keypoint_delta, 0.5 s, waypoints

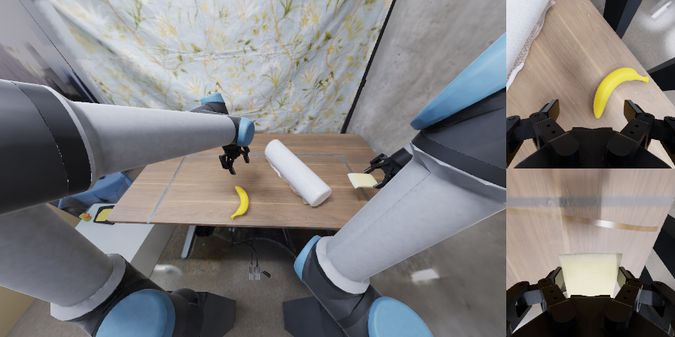R 505 490 400, -43 90 1, -3 0 -100, 69. L -65 457 449, 29 93 -24, -62 -1 -79, 85. Camera 630, -1 72 69, 100 2 0

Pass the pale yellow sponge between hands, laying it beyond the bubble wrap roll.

R500500500499500461501499540 L513610481437495502508494424
